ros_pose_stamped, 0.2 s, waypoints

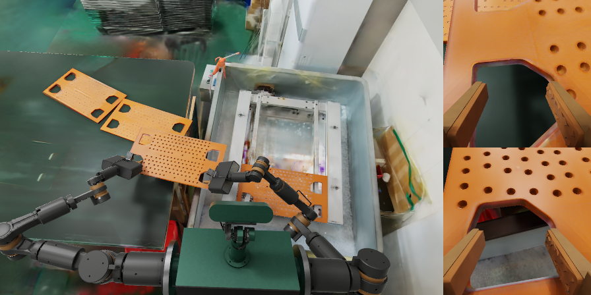R 420 114 107, 28 69 -67, 94 -34 5, 42. L 494 456 110, 69 -25 -68, -33 -94 1, 40. Camera -113 49 1237, 52 1 -85, 3 -100 1
right_pose: {position: {x: 0.4201, y: 0.1144, z: 0.1066}, orientation: {x: -0.741, y: -0.533, z: -0.347, w: 0.216}}
right_gripper: {position: 0.0418}
left_pose: {position: {x: 0.4944, y: 0.4557, z: 0.1099}, orientation: {x: 0.903, y: -0.153, z: 0.394, w: 0.073}}
left_gripper: {position: 0.0400}

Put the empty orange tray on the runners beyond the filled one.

right_pose: {position: {x: 0.4484, y: 0.0582, z: 0.1102}, orientation: {x: -0.757, y: -0.510, z: -0.341, w: 0.225}}
right_gripper: {position: 0.0720}
left_pose: {position: {x: 0.5216, y: 0.3973, z: 0.1137}, orientation: {x: 0.909, y: -0.175, z: 0.370, w: 0.076}}
left_gripper: {position: 0.0719}
